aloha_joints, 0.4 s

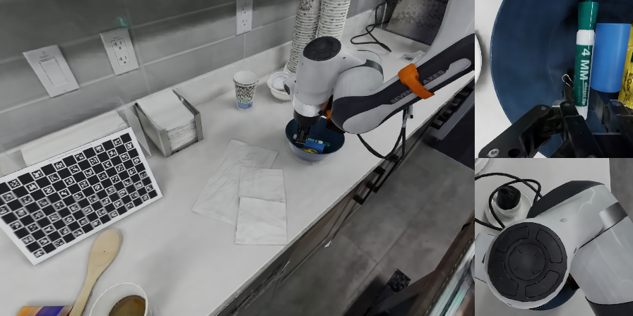R joints 2 21 9 -122 -36 143 8, 584 70 31, 13 -27 -95, -51 80 -30, 26. Camera 261 606 576, 52 -43 -74, -63 -78 1
[0.040, 0.364, 0.154, -2.128, -0.628, 2.488, 0.138, 0.29]

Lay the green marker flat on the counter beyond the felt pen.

[0.054, 0.368, 0.135, -2.142, -0.675, 2.530, 0.189, 0.30]
